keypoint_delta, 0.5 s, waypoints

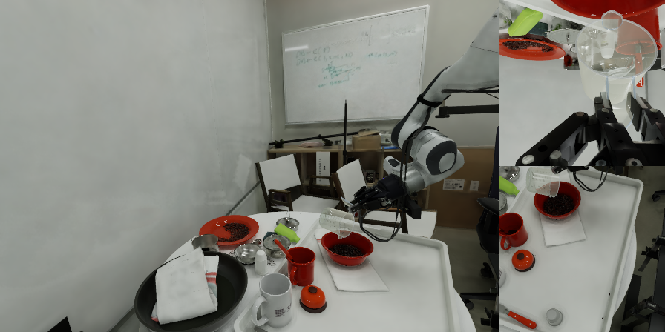R 302 344 724, -91 42 1, -1 0 -100, 23. Camera 539, -2 25 97, 100 7 0

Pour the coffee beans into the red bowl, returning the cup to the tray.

R500502500499500476500500523
